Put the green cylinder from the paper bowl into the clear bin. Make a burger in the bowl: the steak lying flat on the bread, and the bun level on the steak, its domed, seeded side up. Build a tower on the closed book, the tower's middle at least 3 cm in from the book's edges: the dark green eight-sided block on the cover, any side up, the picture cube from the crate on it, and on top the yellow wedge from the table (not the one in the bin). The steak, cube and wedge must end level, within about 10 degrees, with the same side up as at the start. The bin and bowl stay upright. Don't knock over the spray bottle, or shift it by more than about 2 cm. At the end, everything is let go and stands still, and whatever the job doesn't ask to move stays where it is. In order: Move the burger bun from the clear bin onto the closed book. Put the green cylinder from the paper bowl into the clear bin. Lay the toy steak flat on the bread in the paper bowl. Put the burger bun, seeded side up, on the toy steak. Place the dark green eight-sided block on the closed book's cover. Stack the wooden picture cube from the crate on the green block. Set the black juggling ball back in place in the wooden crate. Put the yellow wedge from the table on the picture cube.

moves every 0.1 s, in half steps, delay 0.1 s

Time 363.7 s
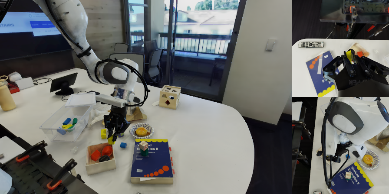C526 R468615383476585454413501549023e414472369

R667504535494494508490
R654520533494494508490
R614546527494492508490
R578568524494492508490
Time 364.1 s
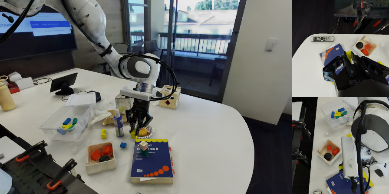C526 R488612386476585453413502549023e422480372

R540574520496494510490
R517570520499494510490
R507550518500496508490
R503532517503498508490
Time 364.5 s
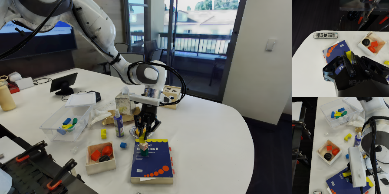C526 R495620387477584450412504547023e427489375

R503520517503498508490
R501514516504498510490
R500514514504500510490
R499514513504500510490
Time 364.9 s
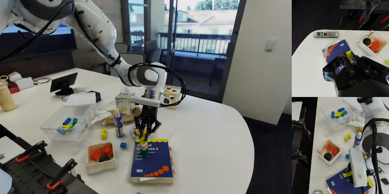C526 R496621388477583450412504546023e428491376

R499514510503500508490
R500512506503498506490
R500508506
R499502504
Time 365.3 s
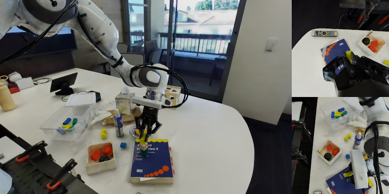C526 R496623389474583451411500546023e429493376

hold
R499496501
R499496499
R497496497
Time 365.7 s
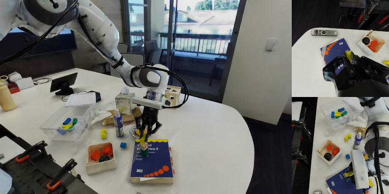C526 R496624389474583451411499546023e430494376

R497498497
R497498497
R497498497
R497498497
R497498497
R496506496
R494516494
R494520494
R496524496
R499522499
R501520501
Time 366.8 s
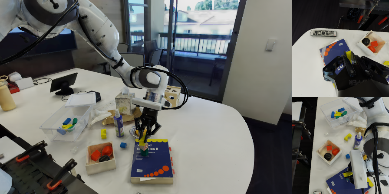C526 R495625388473583450411499546023e430494376

R503518503
R504516504
R504514504
R504514504
R506512503
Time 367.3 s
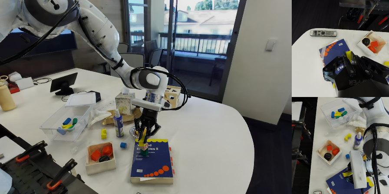C526 R494625388473583450411499546023e430495376

R504510501
R501506501
hold
R500502500500502500514
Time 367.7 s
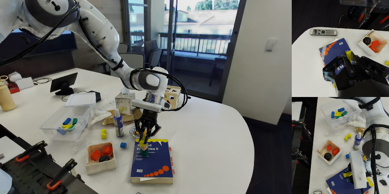C526 R495627388474583451411499546023e430495376

R500502500500502500512
R500502500500502500512
R500502500500502500506
hold
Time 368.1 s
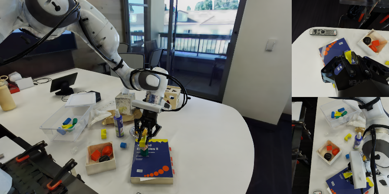C526 R495627388474583451411499546036e430496376

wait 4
R501496501
R501496501
R501496501
R501496501
R501496501
hold
hold
hold
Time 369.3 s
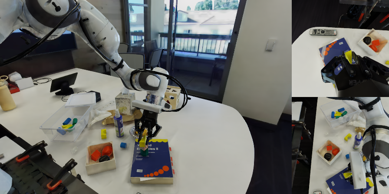C526 R495627389474584451412500547036e430495376

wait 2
R497478500
R497458500
R492420489499500501519
R483390474499500501519
R473376450497498500540
R461374432496496501535
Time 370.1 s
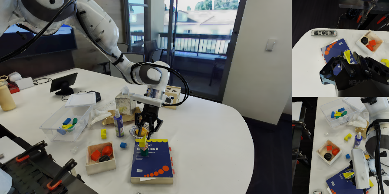C526 R496616389474584453412499548056e428489373

R456398433496496501532
R455422443496494501523
R463454457496494501514
R470476467494494503505
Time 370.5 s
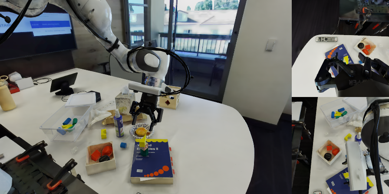C526 R493604383473585454413499549085e424478368

R480490474493494501500
R486496477494494500500
R490496479494494500500
R493494482494494500500
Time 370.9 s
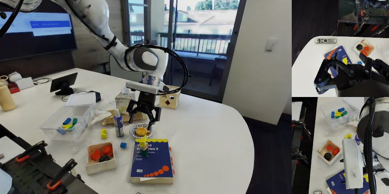C526 R491603382473584453413498549088e423476367

R494494486496494499500
R497494492
R499496496
hold
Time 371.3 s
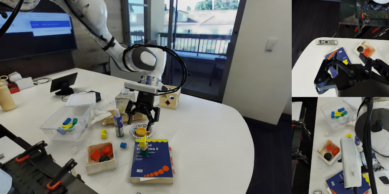C526 R490602380474583450412500547088e422475367

hold
R504502501
R504504501
R503504503
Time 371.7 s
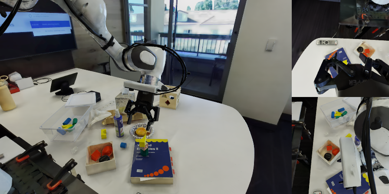C526 R490601380474583451411500547088e421475367

R503504503
hold
hold
hold
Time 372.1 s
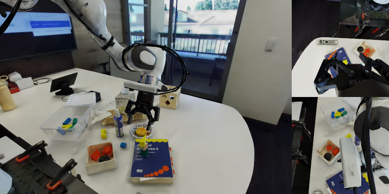C526 R490602380475583451411500546088e421475367

hold
hold
hold
hold
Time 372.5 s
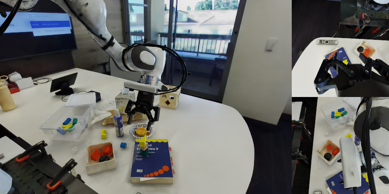C526 R490602380475583451411500546088e421475367

hold
hold
hold
hold
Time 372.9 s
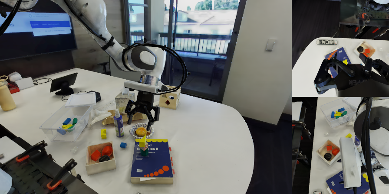C526 R490602380475583451411500546088e421475367

hold
hold
hold
hold
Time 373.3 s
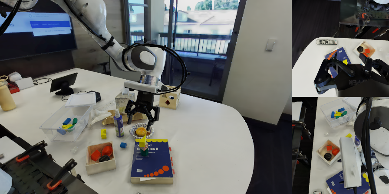C526 R490602380475583451411500546088e421475367

done
